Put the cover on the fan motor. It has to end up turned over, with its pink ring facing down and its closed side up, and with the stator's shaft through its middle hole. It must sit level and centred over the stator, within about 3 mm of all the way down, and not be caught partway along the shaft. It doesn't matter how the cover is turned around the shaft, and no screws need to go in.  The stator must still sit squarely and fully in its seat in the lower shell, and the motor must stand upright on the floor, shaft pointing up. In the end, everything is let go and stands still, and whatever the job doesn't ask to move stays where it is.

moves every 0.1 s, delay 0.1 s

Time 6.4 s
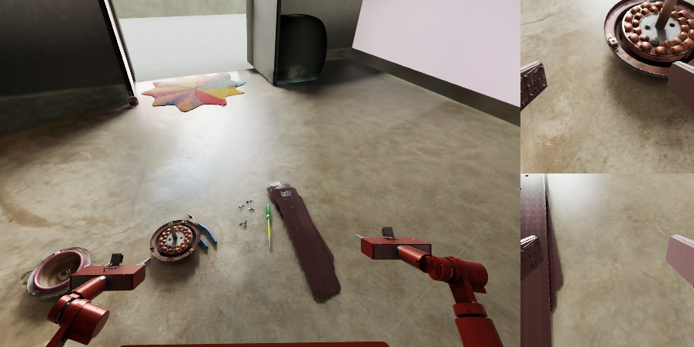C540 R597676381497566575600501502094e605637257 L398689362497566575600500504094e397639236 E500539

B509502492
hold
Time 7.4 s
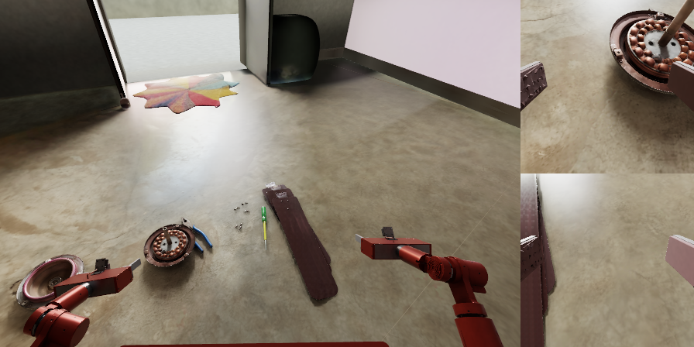C540 R597676381497566575600501502094e605637257 L387687357501561579597479515094e389638228 E500539

L457496478505489480500
L456497478505489480500
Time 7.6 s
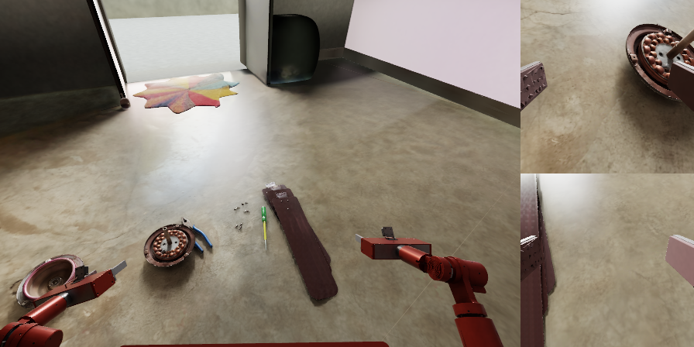C540 R597676381497566575600501502094e605637257 L378686352503557582591464522094e382635222 E500539

L456497478506489480500
L456497478505488480500
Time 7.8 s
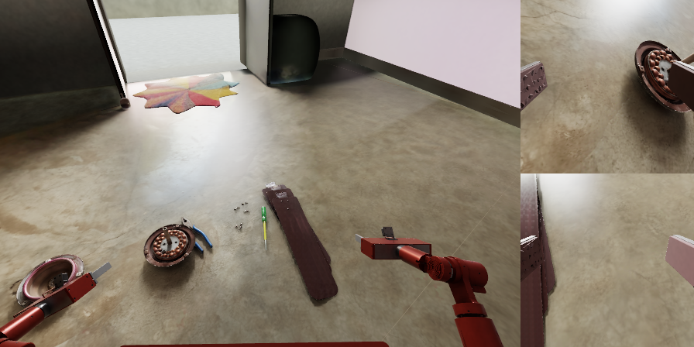C540 R597676381497566575600501502094e605637257 L369685347505552585582449526094e374631216 E500539

L456498478505488480500
L456499478505489480500
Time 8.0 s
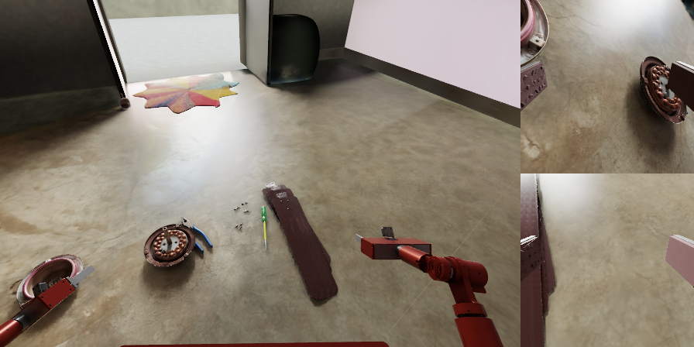C540 R597676381497566575600501502094e605637257 L360684343505547588570436531094e365625212 E500539

L456502478505489480500
L456505478505489481500
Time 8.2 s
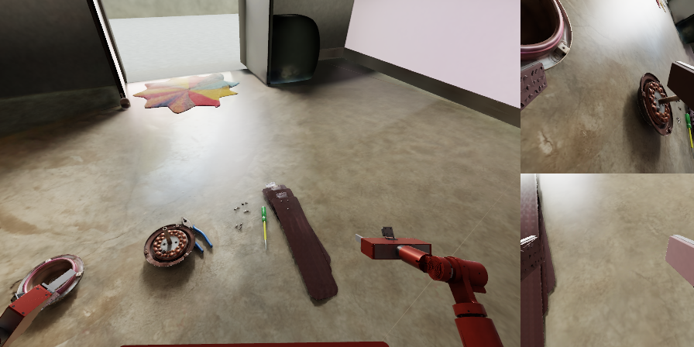C540 R597676381497566575600501502094e605637257 L353684339504544590560427532094e358619211 E500539

L456508478505489481500
L456509479505489481500
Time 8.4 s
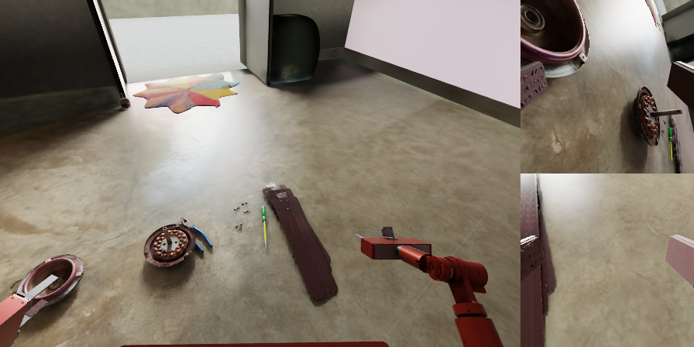C540 R597676381497566575600501502094e605637257 L344686335503539592545418534094e348612213 E500539

L456511480506489481500
L457512480506489481500
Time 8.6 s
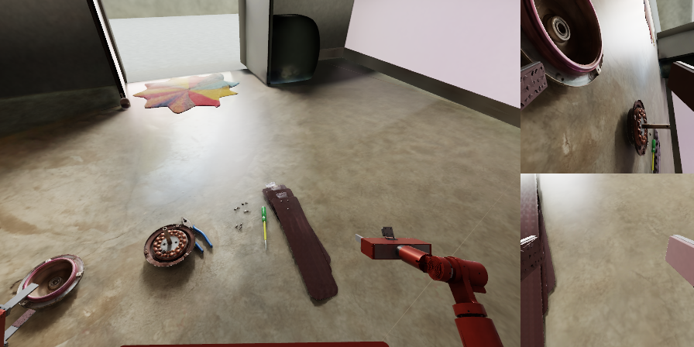C540 R597676381497566575600501502094e605637257 L332690327499534594525409534094e344609217 E500539

L458511481506490481500
L458511481506489481500
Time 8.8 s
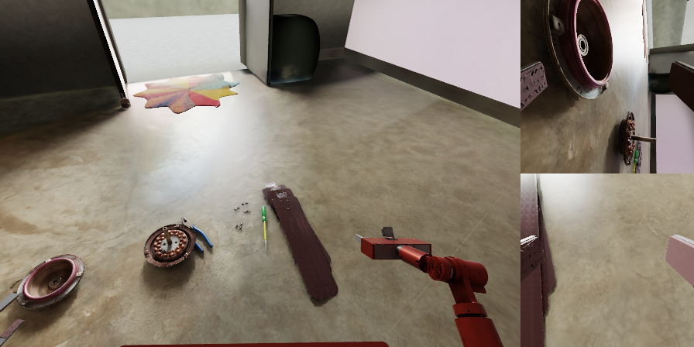C540 R597676381497566575600501502094e605637257 L325692324497531595513406532094e344610220 E500539

L478506490503494490500
L496501499
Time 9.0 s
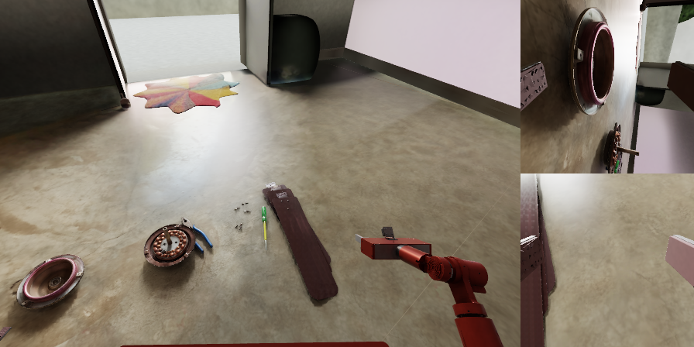C540 R597676381497566575600501502094e605637257 L316694320493528596498404528094e346613224 E500539

hold
hold
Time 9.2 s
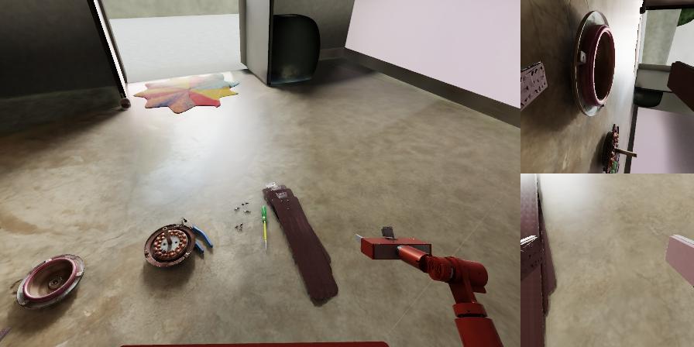C540 R597676381497566575600501502094e605637257 L317694320493528596498404528094e346613225 E500539

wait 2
L499511514500502500500
L496520522
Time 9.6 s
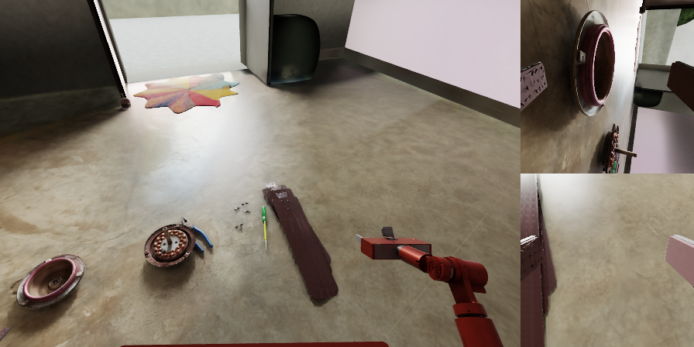C540 R597676381497566575600501502094e605637257 L315696321494529596499404529094e349616230 E500539

L503512524501503500500
L505505524501503500500
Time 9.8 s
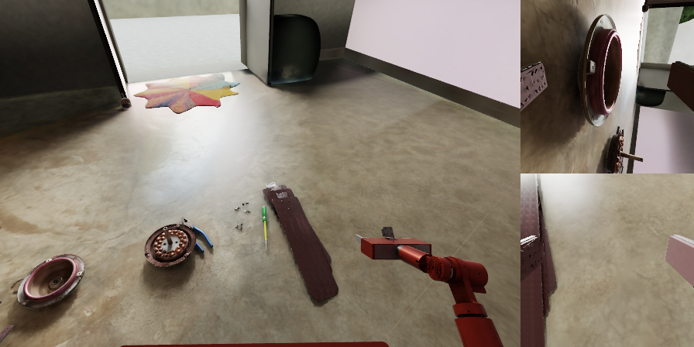C540 R597676381497566575600501502094e605638257 L315699326496529596500404529094e353621240 E500539

L502504524
R500502500 L500505521
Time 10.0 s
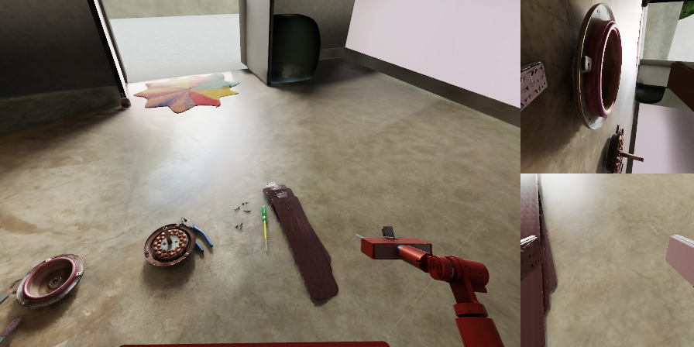C540 R597675381497566575600501503094e605637257 L316698329497528596500404528094e356622244 E500539

L500503520
R500498500 L500501520
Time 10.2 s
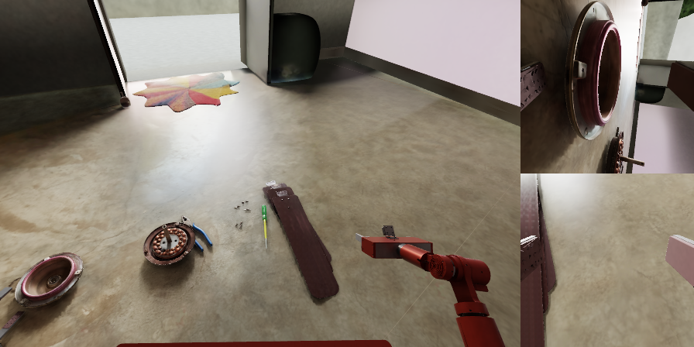C540 R597674381497567575600501503094e605637257 L315697335497528596500404528094e355622248 E500539

R500498500 L500502519
R500497500 L500501512
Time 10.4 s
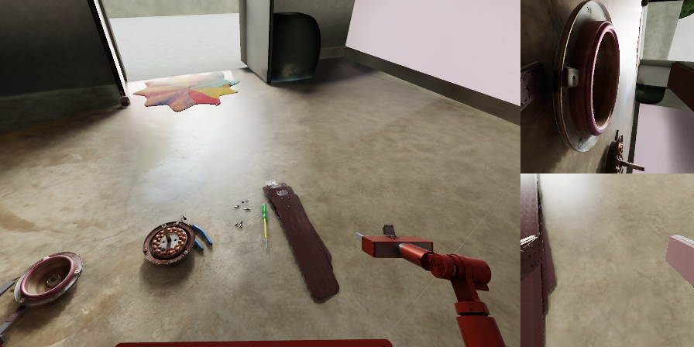C540 R597673381497566575600501503094e605637258 L315696339497528596500404528094e356621250 E500539

L500501504
R500498500
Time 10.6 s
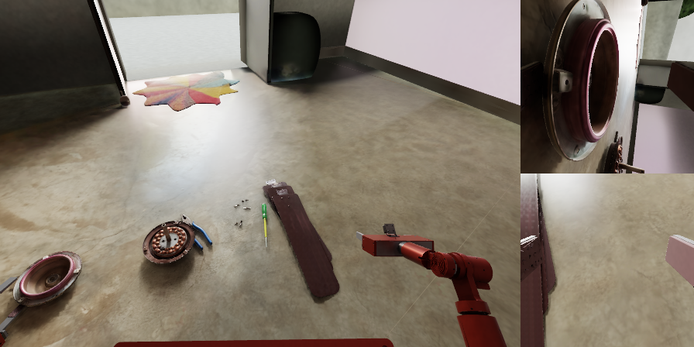C540 R597672381497566575600501503094e605637258 L315695340497528596500404528094e356621251 E500539

R500498500
hold
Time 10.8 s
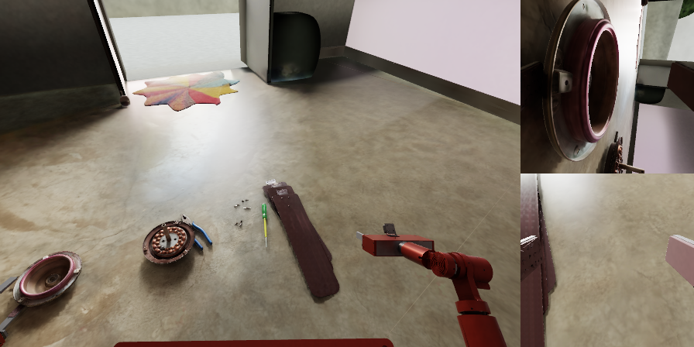C540 R597672381497566575600501503094e605637258 L315695340497528596500404528094e356621251 E500539

hold
hold
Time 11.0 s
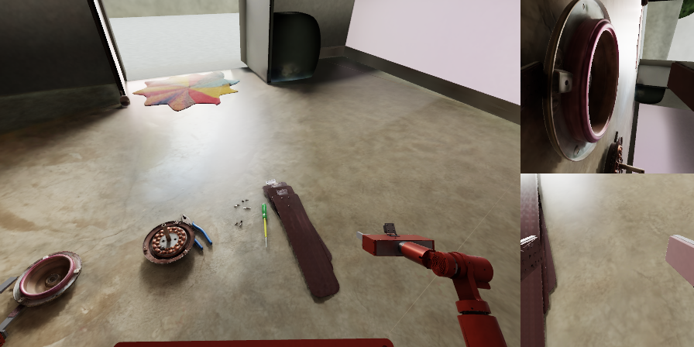C540 R597672381497566575600501503094e605637258 L315695340497528596500404528094e356621251 E500539

hold
L501501501
L501501501
L501501501500500500460
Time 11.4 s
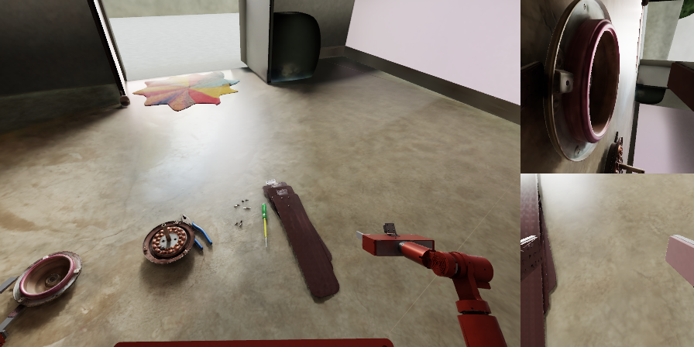C540 R597672381497566575600501503094e605637258 L315696340497528596500404528094e356621251 E500539

L500501501500500500460
L500501500500500500460
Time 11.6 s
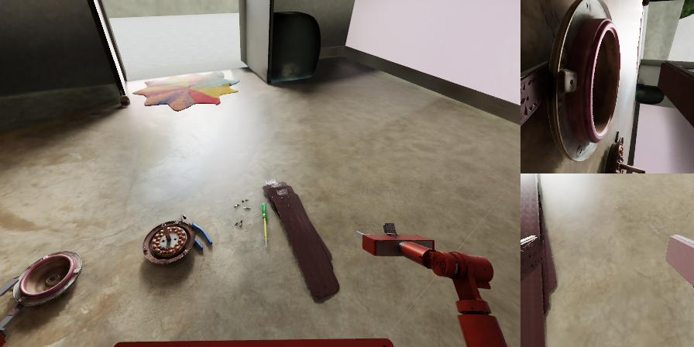C540 R597672381497566575600501503094e605637258 L315696340497529596500404529060e356621251 E500539

L501500501500501500460
L501500501500501500460
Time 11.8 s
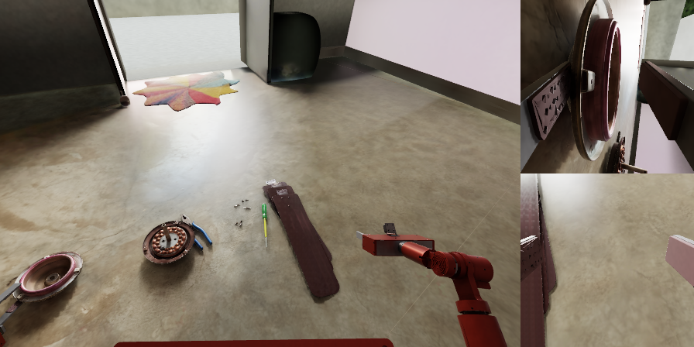C540 R597672381497566575600501503094e605637258 L316697340498529596500404529032e356621251 E500539

L500500501501500500468
L500501500501500500480
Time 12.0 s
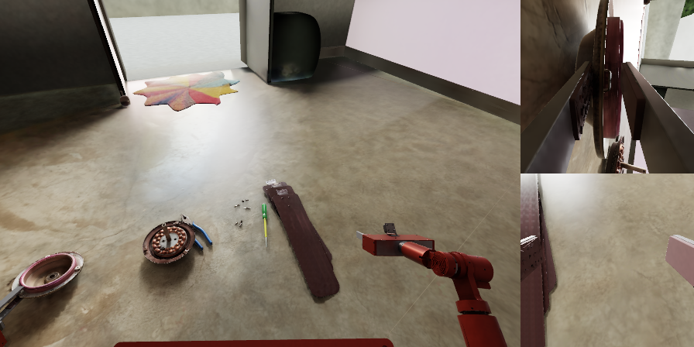C540 R597672381497566575600501503094e605637258 L316696340498528596500404528016e356621252 E500539

L500501499500500500489
L500501500500500500489
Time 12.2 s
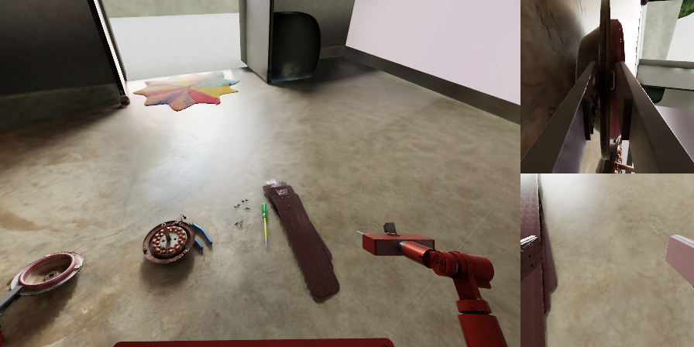C540 R597671381497566575600501503094e605637258 L315695340497527596500404527011e356621252 E500539

L500500500500500500489
hold
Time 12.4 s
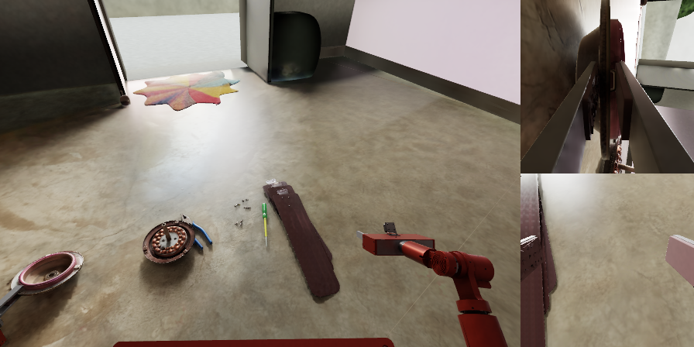C540 R597671381497566575600501503094e605637258 L316695341497527596500404527011e356621251 E500539

hold
Le502499503
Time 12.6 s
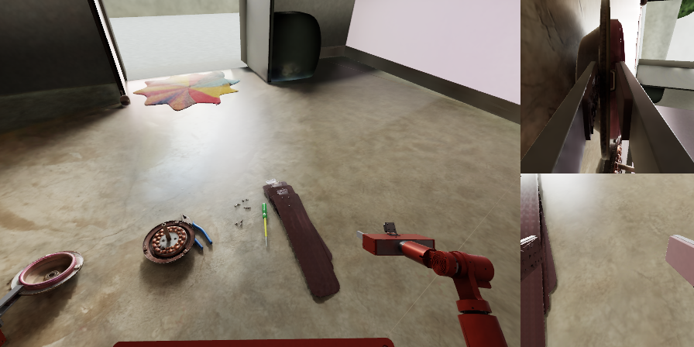C540 R597671381497566575600501503094e605637258 L316695341497527596500404527011e356621251 E500539

Le503499503
Le502498504
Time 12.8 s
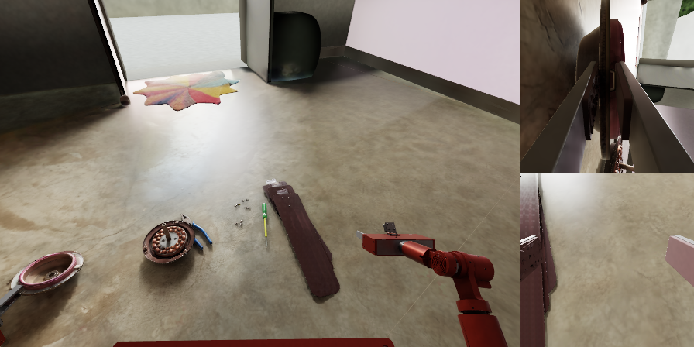C540 R597671381497566575600501503094e605637258 L316695341498527596500404527011e356621251 E500539

Le501498504
hold
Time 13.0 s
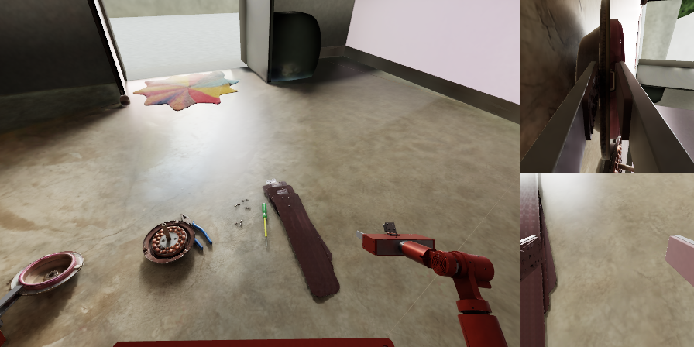C540 R597671381497566575600501503094e605637258 L316695340498527596500404527011e356621252 E500539

hold
L499499501497500500490
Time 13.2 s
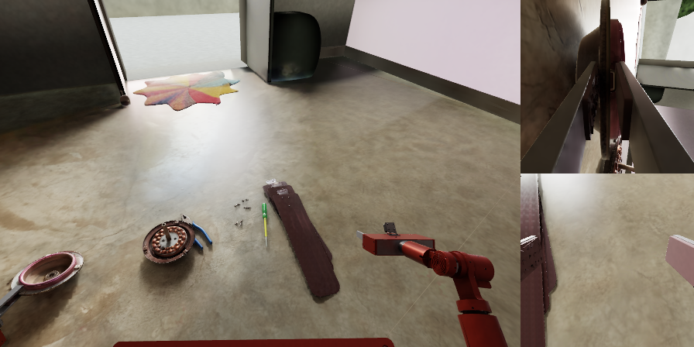C540 R597671381497566575600501503094e605637258 L316695341498527596500404527011e356621252 E500539

L501497502497500500490
Re500503501 L501493503496500500490e460476458
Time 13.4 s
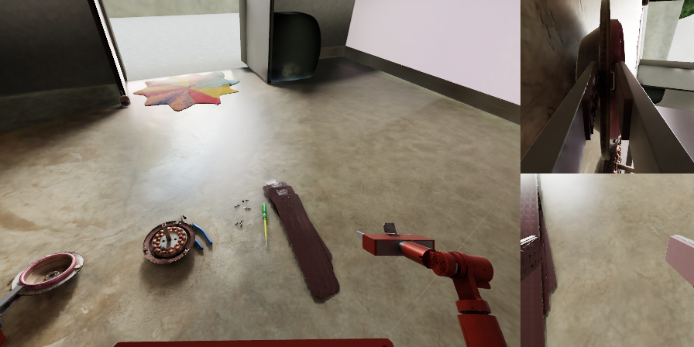C540 R597672381497566575600501502094e605637258 L315696341498529596499404529011e355621251 E500539

Re500508502 L500485507489500500490e437455442
R500505500 L502476509481501501490e436439454
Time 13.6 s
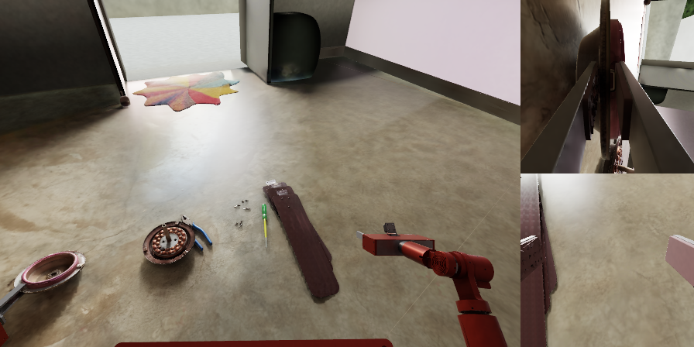C540 R597670381497566575600501503094e605636258 L315694343497532595499405532011e347613243 E500539

R500502500 L506462509484508512490e452439469
L511457506490515520490e469452479
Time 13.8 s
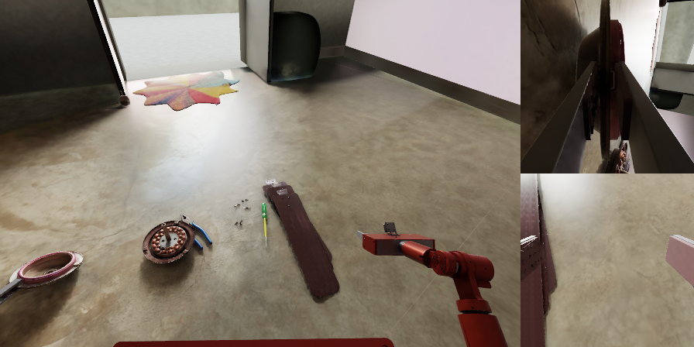C540 R597671381497566575600501503094e605637258 L316687344498546589510412546011e337602235 E500539

L508463501497517523490
L505469499500518525490
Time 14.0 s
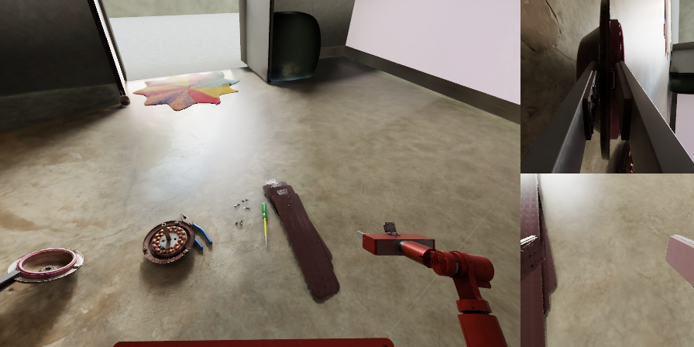C540 R597671381497566575600501503094e605637258 L317678345502548588532416545011e333594232 E500539

L508476498496519525490
L509480500492519525490
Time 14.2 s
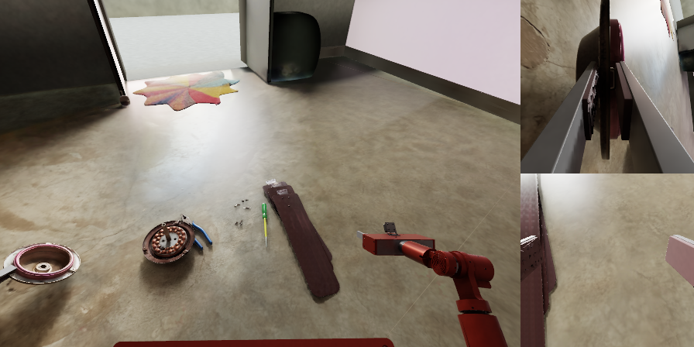C540 R597671381497566575600501503094e605637258 L319672345505551586554426541011e330588231 E500539

L510483499491520524490
L510483499490520524490
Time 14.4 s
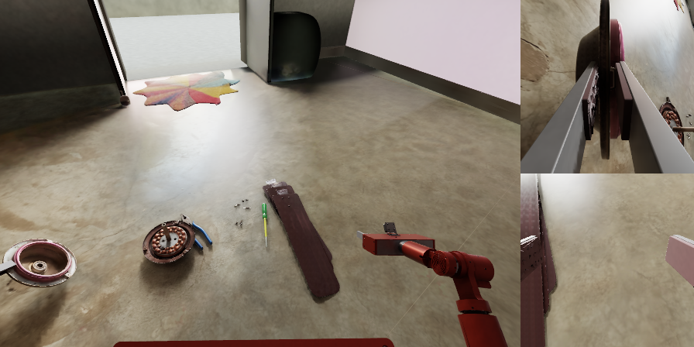C540 R597671381497566575600501503094e605637258 L320668346507556583568437537011e328582232 E500539

L512486499492521524490
L514488500494522524490
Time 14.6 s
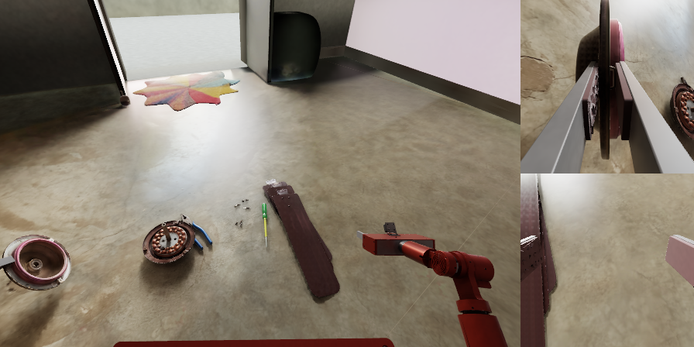C540 R597671381497566575600501503094e605637258 L323662347509563577586457526011e326572235 E500539

L516492499496523523490
L516494499496525523490
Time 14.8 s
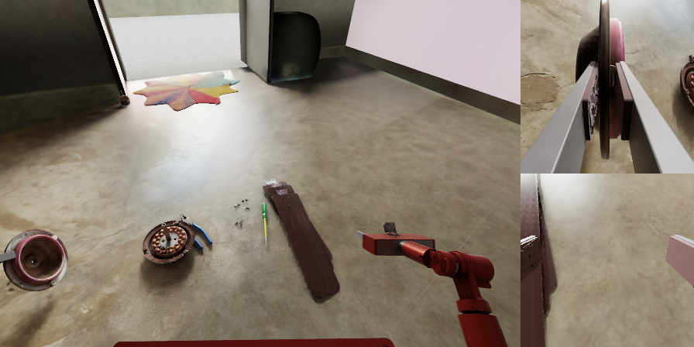C540 R597671381497566575600501503094e605637258 L326659348510567574596474511011e326569236 E500539

L516495498497525523490
L516494499499527525490
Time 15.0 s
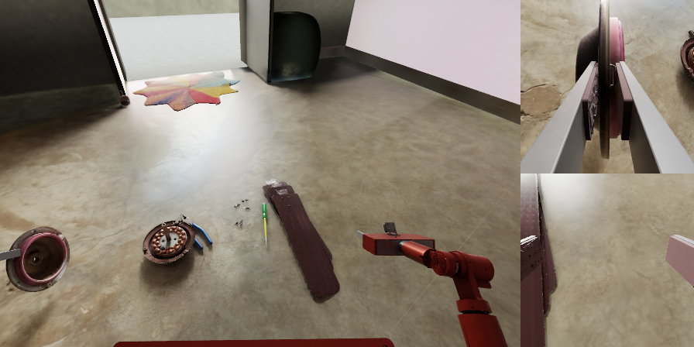C540 R597671381497566575600501503094e605637258 L330657348512570570599490493011e326567236 E500539

L517496501503526524490
L518498502507524521490
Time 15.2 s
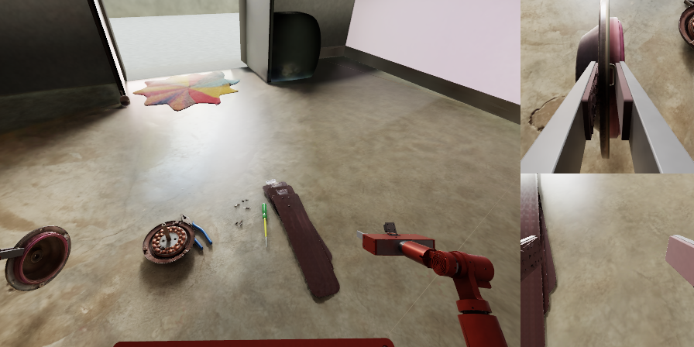C540 R597671381497566575600501503094e605637258 L334655349514571569596508473011e326567237 E500539

L518499503509523519490
L518499503510523518490
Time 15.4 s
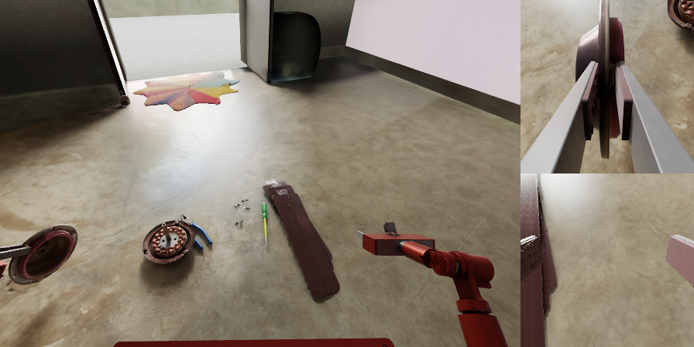C540 R597671381497566575600501503094e605637258 L338654350516569570589522459011e326567237 E500539

L514499503510518514490
L511502502508511509490
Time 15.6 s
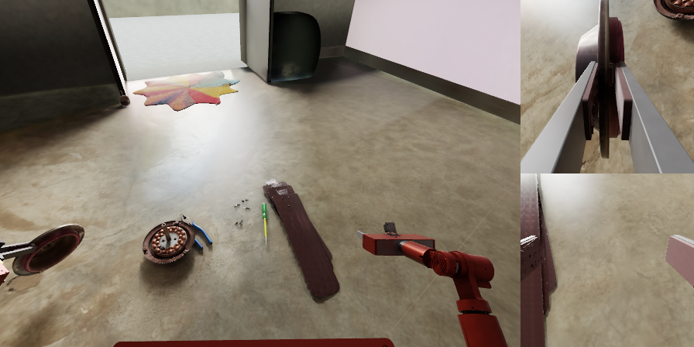C540 R597671381497566575600501503094e605637258 L342653351519565573574540445011e326568236 E500539

L515502503510513511490
L520501505516517515490
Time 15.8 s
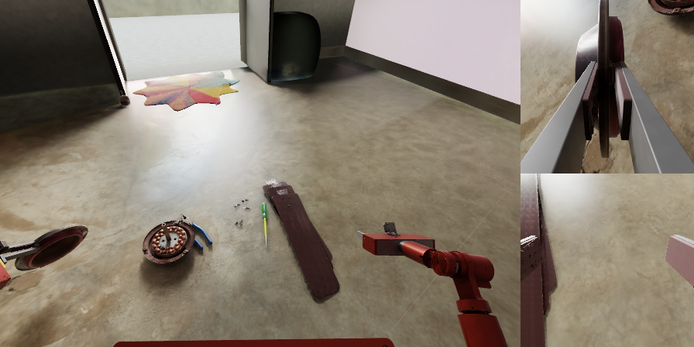C540 R597671381497566575600501503094e605637258 L344655351520563575564550442011e326572234 E500539

L523500508521518516490
L525503508523517515490
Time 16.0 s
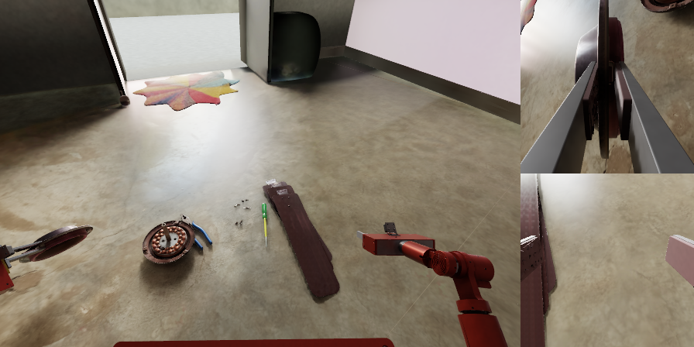C540 R597671381497566575600501503094e605637258 L348654353523553581548567443011e329582230 E500539

L525506507523517515490
L525509506525513514490
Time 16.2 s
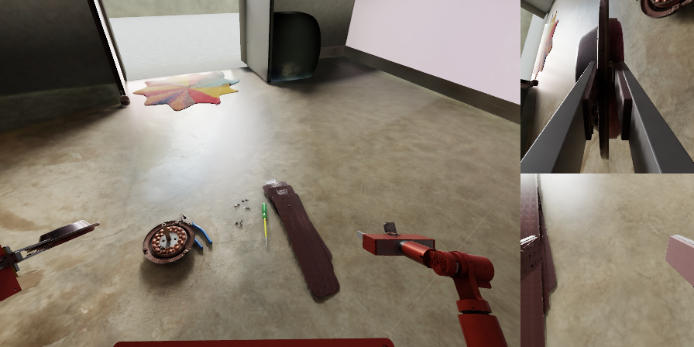C540 R597671381497566575600501503094e605637258 L352655354527542586531581450011e335596226 E500539

L526511506528511513490e555576492
L530513506529510511490e562571506
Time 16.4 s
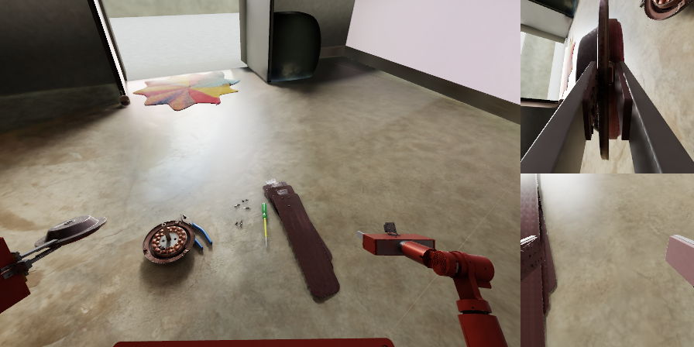C540 R597671381497566575600501502094e605637258 L356657356531528591516593466011e345610224 E500539

L533513507530509511490
L544509511523508507490
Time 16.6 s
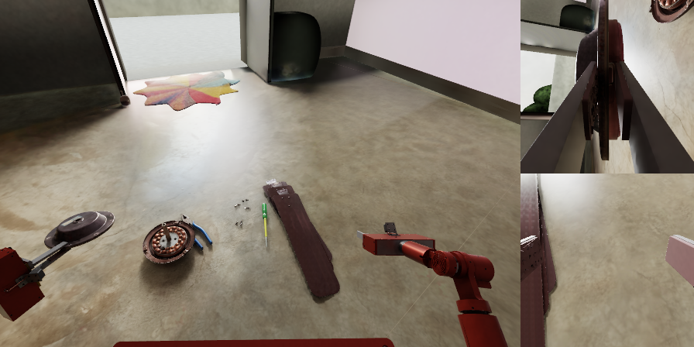C540 R597671381497566575600501502094e605637258 L362661357535512593504599486011e357622228 E500539

L555504514516508503490
L557500513509507501490
